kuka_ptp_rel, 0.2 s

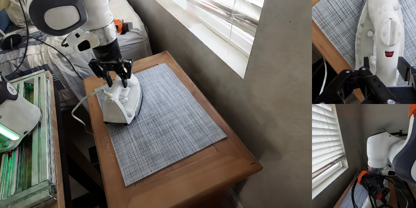R joints 2 11 3 -168 -2 178 132, 309 33 113, -2 0 -100, 83 -55 -2, 49. Camera 286 -488 538, 17 65 -74, 91 -40 -13

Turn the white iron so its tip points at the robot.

PTP_REL {A1 -0.57, A2 -0.01, A3 0.47, A4 0.03, A5 0.22, A6 0.04, A7 -0.37}
GRIP(8.0)
